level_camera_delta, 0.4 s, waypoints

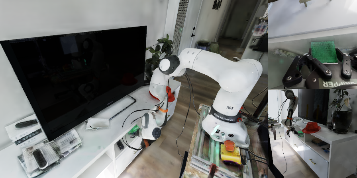R 28 918 743, -41 71 57, -81 1 -59, 73. Camera 744, 1 54 84, 100 -3 0

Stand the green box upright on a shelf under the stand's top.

R500500498499500501513
